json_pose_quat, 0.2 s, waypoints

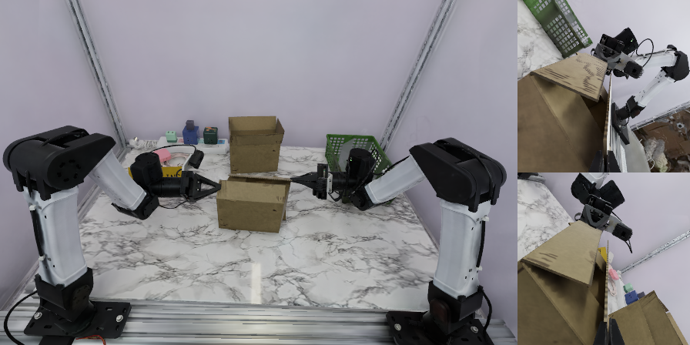R 338 -92 160, 1 100 -4, 58 2 81, 2. L 300 132 153, 8 -100 -1, -51 -5 86, 2. Camera -207 31 640, 77 -2 -64, 1 -100 5
{"right": {"position": [0.338, -0.092, 0.160], "rotation": [0.208, -0.222, -0.685, -0.662], "gripper": 0.002}, "left": {"position": [0.300, 0.132, 0.153], "rotation": [0.672, 0.692, -0.161, 0.210], "gripper": 0.002}}

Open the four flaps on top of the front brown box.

{"right": {"position": [0.344, -0.090, 0.167], "rotation": [0.316, -0.309, -0.647, -0.621], "gripper": 0.000}, "left": {"position": [0.287, 0.133, 0.166], "rotation": [0.638, 0.656, -0.251, 0.314], "gripper": 0.000}}
